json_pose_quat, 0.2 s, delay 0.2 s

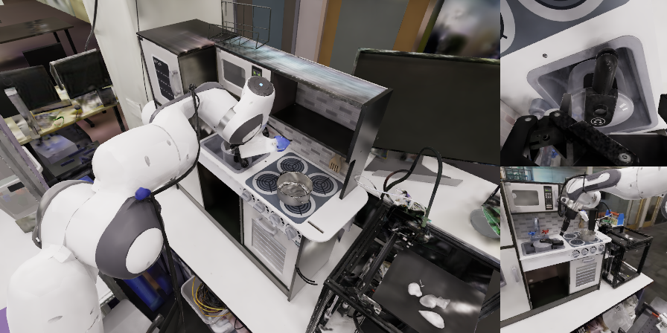R 723 163 613, 24 35 -91, -82 58 1, 88. Camera 109 -306 1237, 60 43 -68, 58 -81 0
{"arm": {"position": [0.723, 0.163, 0.613], "rotation": [0.189, -0.447, 0.868, 0.102], "gripper": 0.088}}

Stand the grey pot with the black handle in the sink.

{"done": true}
